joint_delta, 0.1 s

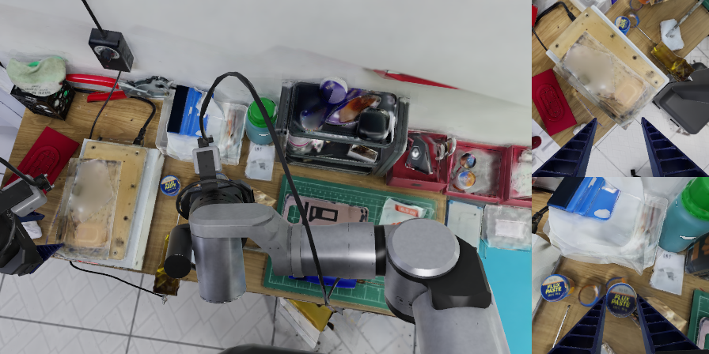R joints -78 -10 82 -87 -30 76 -4, 398 127 57, 59 19 -79, 30 -95 0, 38. L joints -46 128 -74 -128 128 28 142, 256 370 172, 30 -30 -91, -71 -70 0, 57. Camera 168 9 961, 27 3 -96, 13 -99 0

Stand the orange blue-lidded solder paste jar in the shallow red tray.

R477483508456483518526493 L500500500500500500500501
